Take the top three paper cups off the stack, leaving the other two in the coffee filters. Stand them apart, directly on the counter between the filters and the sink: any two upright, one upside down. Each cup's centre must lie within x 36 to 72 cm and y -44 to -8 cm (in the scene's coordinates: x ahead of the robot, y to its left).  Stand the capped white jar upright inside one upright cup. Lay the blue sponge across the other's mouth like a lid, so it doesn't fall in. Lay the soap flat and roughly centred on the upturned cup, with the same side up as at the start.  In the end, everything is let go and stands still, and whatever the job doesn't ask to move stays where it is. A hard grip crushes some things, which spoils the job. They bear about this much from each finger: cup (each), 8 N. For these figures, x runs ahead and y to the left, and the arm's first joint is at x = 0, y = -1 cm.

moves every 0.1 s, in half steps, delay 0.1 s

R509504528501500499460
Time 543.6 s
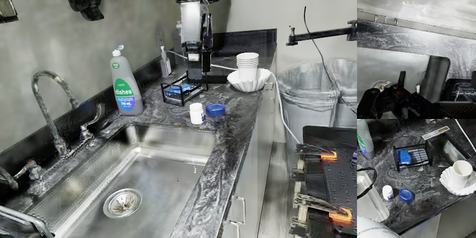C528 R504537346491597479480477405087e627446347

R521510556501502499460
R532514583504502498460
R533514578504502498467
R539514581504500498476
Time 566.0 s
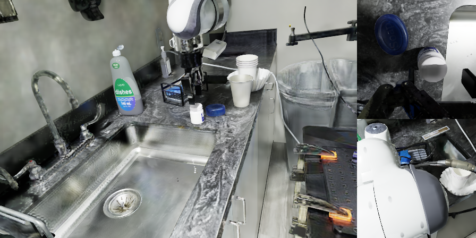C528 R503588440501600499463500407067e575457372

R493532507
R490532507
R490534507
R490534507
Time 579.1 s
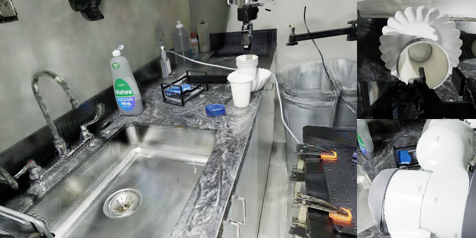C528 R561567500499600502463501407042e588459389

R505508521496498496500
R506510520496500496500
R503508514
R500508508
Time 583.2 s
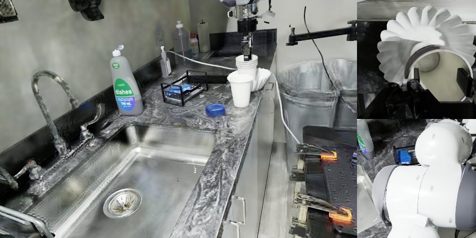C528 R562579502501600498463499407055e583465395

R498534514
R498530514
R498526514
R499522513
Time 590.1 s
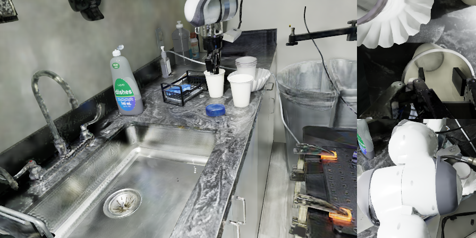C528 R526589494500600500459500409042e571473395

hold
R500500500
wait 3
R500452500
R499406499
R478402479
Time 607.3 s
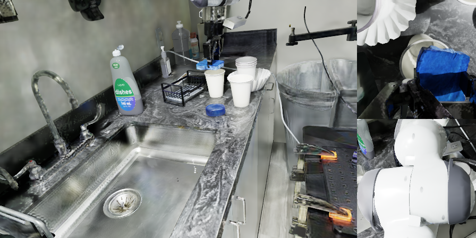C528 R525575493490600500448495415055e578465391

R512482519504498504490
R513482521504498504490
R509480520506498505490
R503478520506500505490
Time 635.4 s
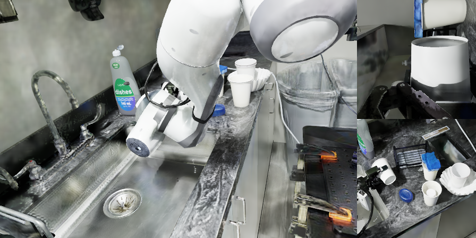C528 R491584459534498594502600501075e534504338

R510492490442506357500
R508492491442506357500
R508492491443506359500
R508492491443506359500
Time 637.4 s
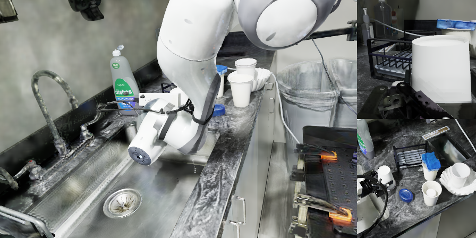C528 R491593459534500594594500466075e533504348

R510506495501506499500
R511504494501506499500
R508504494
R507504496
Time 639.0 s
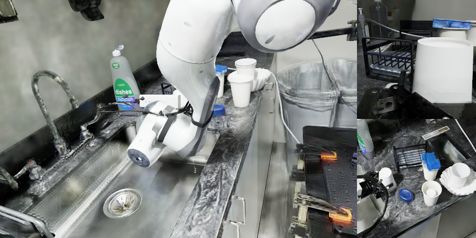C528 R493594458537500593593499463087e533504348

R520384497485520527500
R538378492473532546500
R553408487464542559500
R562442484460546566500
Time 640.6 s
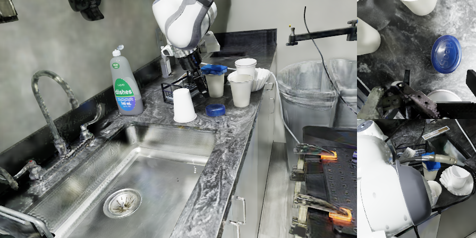C528 R514589456525596514500515401077e568462374

R539536473477534550500
R529516478490518529500
R512500478499506513500
R499494477502502507500
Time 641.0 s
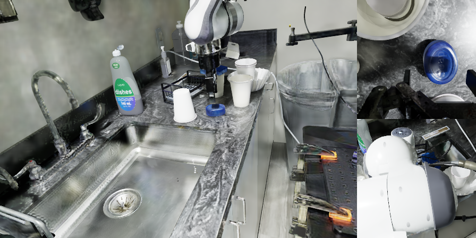C528 R519595455503600499480500402077e575460379

R501494482
R507496487
R510498490
R508498494
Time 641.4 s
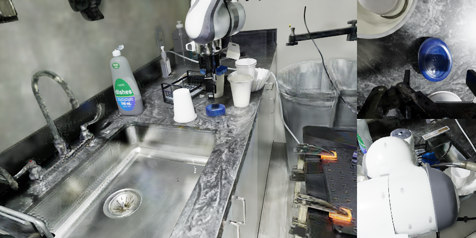C528 R518595453501600500480500402077e576459378

R504500496
hold
hold
hold
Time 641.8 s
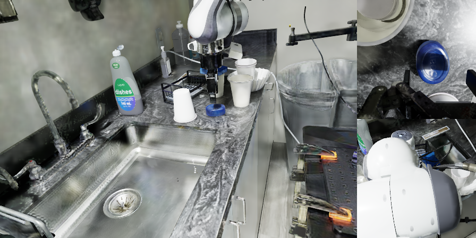C528 R519594452500600500480500402077e578458377

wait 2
R500500506
R500500506
R502502504
R500502503
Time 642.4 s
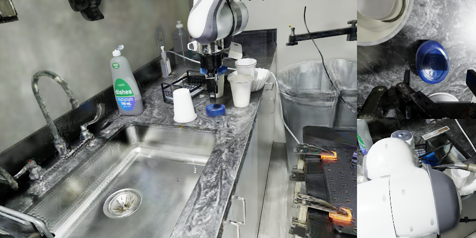C528 R519594452500600500480500402077e577458377

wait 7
R500518503499488499500
R503536503499480499500
R502548504500480500500
R499550504500486500500
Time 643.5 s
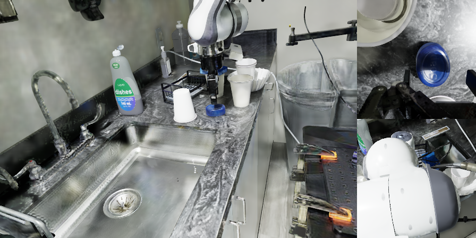C528 R520596452501600500483500401077e576459378

R497546503499490501500
R494530503499492501500
R493522504499494504500
R495518506499494504500
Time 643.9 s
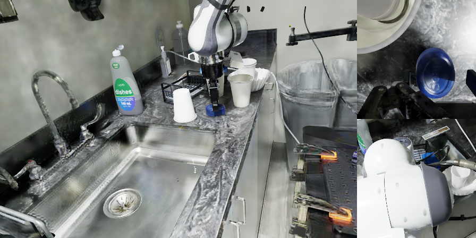C528 R520603452502600500487501401077e573461379

R496518504499494504500
R496520504497496503500
R496522504
R494520503
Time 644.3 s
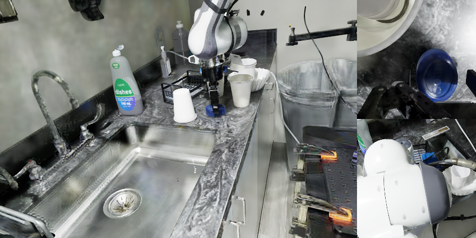C528 R520605452502600500487501401077e572463380

R494514503499494504500
R494508503499494504500
R496504504499496504500
R496502504
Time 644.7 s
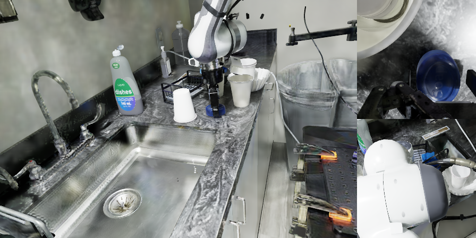C528 R520607452502600500487501401077e571464381

R497502503
hold
hold
hold
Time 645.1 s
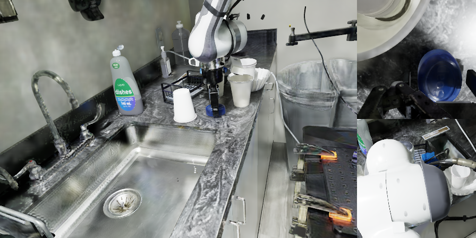C528 R520607452501600500488500401077e571464382

hold
hold
hold
R500500500500500500460
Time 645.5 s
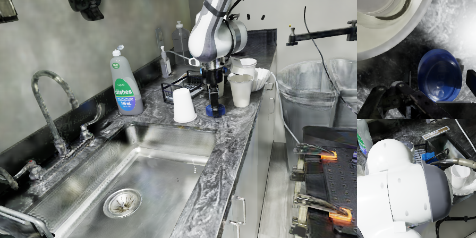C528 R520608452500600500489500401077e571464382

R500500500500500500460
R500500500500500500460
R500500500500500500460
R500500500500500500460
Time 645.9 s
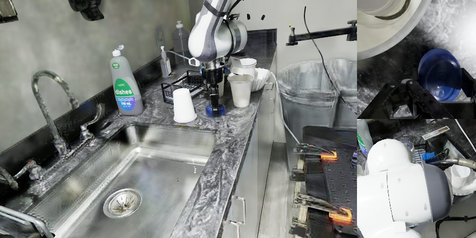C528 R520607452500600500489500401057e571464382

R500500500500500500460
R500500500500500500460
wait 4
R500454500
R500408500
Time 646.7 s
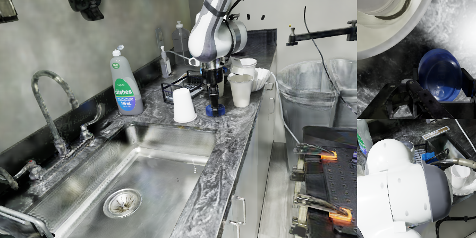C528 R520607452500600500489500401057e572463382

R496366499
R494336495
R477330489
R460340487
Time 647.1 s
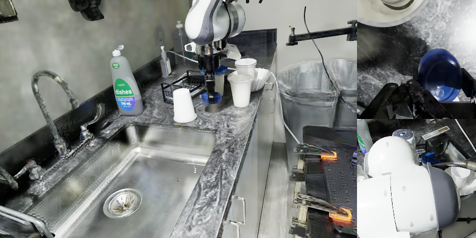C528 R516592454498600500490499401057e577459379

R443380488501502493490
R433418492501502493490
R433448498501504490490
R452472501501504490490
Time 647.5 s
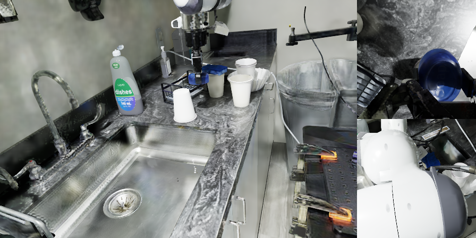C528 R506574452496600499491499400057e581455374

R456490506501504490490
R462502508501504490490
R463504507501504490490
R466504504503504491490
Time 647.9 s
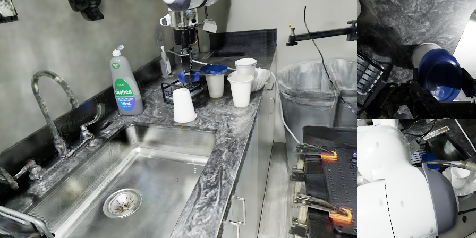C528 R498572453497600499491499400057e577457375

R470502502501506493490
R477500501501506493490
R483498501501506493490
R483496501501504493490
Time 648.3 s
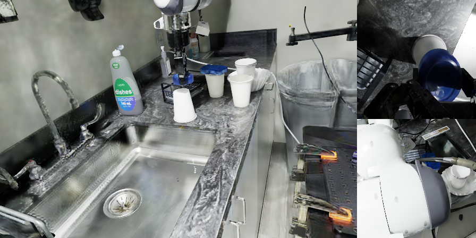C528 R493573453497600500491499400057e574460376

R484496499500504494490
R484496499500504494490
R491496497500506494490
R496496496498506493490
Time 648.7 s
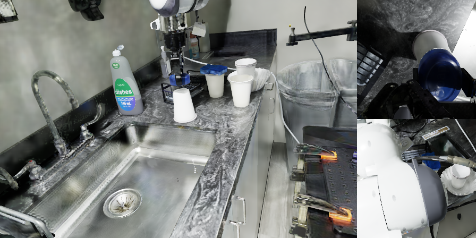C528 R491574454498600500491500400057e572461377

R500494494498506493490
R501494496500506494490
R501494496500506494490
R503494494500506494490
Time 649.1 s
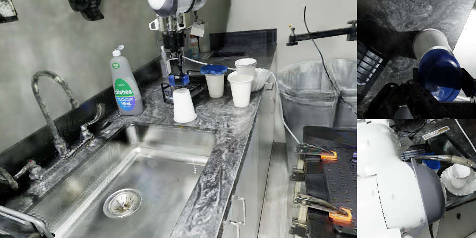C528 R490574454498600500491499400057e571461377

R503494497500504494490
R503496500
R504498504
R507500507
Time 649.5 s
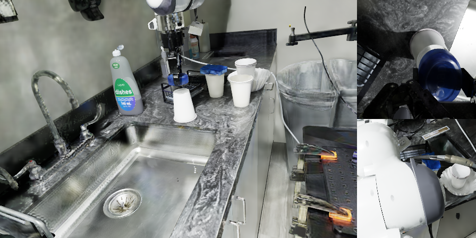C528 R489573452499600499489499401057e571462377

R506502505
R504500504
hold
hold
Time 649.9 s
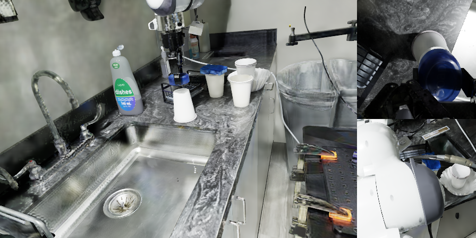C528 R490573453501600499489500401057e571462377

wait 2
R501512496
R503520494
R501528493
R501528493
R500524494
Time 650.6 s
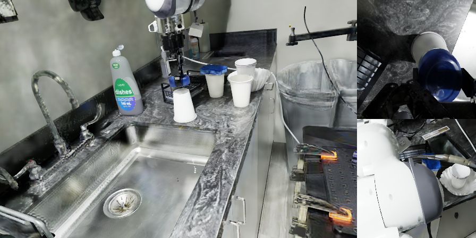C528 R490575453502600499489499401057e570462377

R498522496
R498520496
R498522496
R498522496
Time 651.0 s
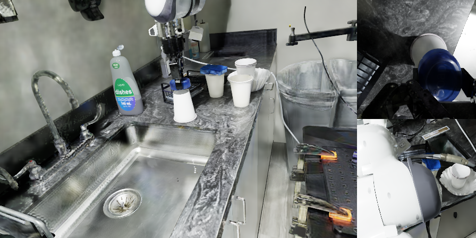C528 R491578453503600499489499401057e569463378

R498518496503500506490
R497514497502500507490
R498508496502500507490
R498506496
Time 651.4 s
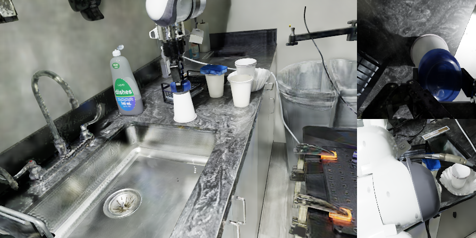C528 R491579453503600499489500401057e568464378

R497504494
R497504494
R498504493
R500500492
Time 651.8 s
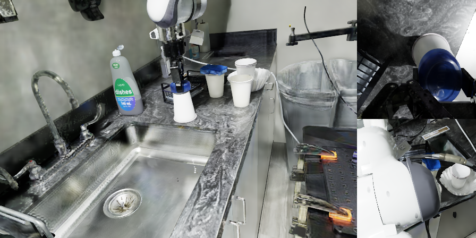C528 R491580453502600501489501401057e568464378

R500496492
R500496492
R500496494
R500496497
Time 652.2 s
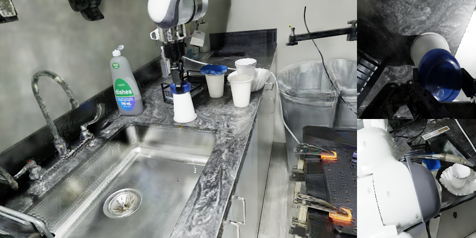C528 R490581452501600500489500401057e569463377

hold
hold
hold
hold
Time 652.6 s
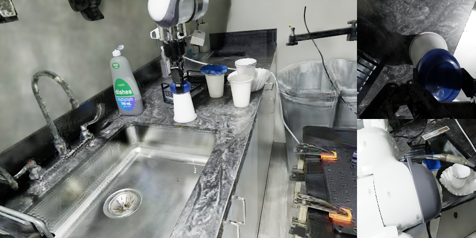C528 R490580452500600500489500401057e569463377

hold
R500500500499500499520
R500500500499500499520
R500498500499500499520
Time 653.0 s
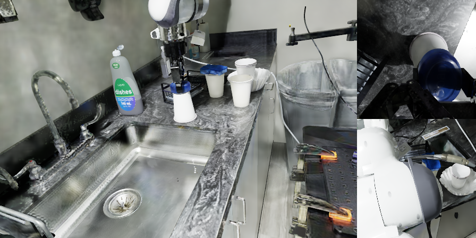C528 R491580452500600500489500401060e569463377

R500498500499500499514
R498462496500500497505
R497426492
R494392483
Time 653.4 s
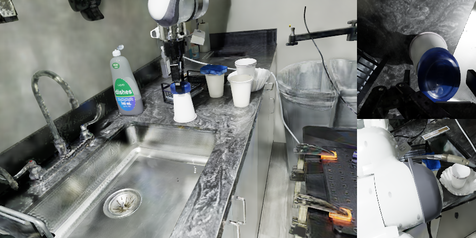C528 R490578452500600499489499401077e570462377

R492374476
R497406480
R502448489504502496500
R506486497504504493500
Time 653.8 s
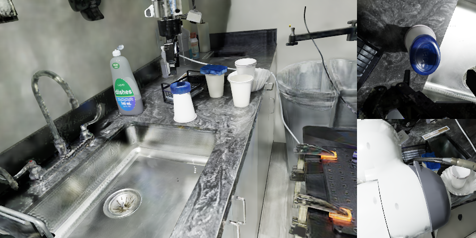C528 R488562449497600498491498400077e575458374

R509508503505504491500
R509512503504504490500
R509512503505504491500
R503510503504504493500
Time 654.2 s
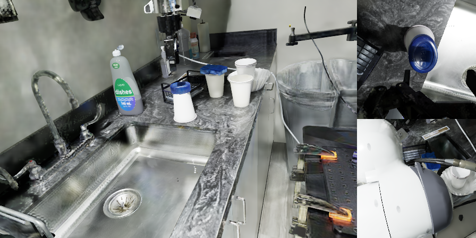C528 R489560448498600498490498400077e576457373

R500506503
R502504504
R500500506
R500498506
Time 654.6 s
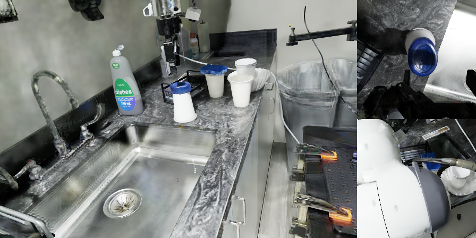C528 R489562448501600500489500401077e575458373

R499496504
R497496503
R497498503
R497498500
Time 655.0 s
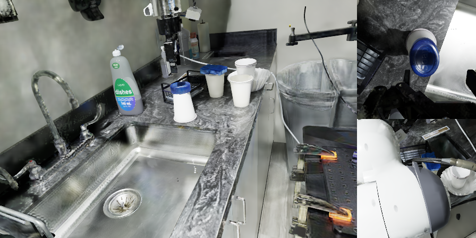C528 R489561449501600500489500401077e575458373

hold
hold
hold
hold
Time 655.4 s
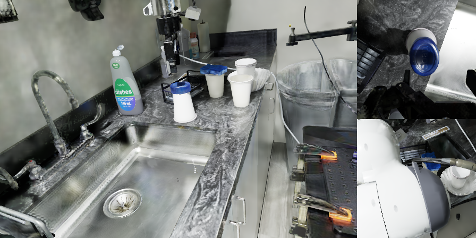C528 R489561449501600500489500401077e575458373

hold
hold
hold
hold
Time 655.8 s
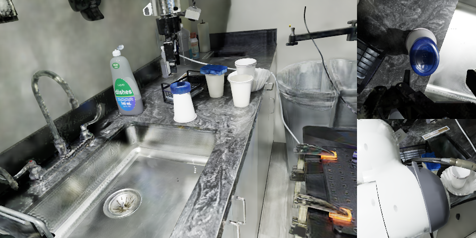C528 R489561449501600500489500401077e575458373

hold
hold
hold
hold
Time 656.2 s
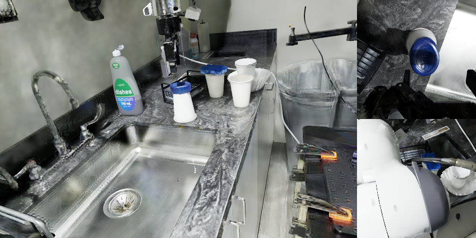C528 R489561449501600500489500401077e575458373

done
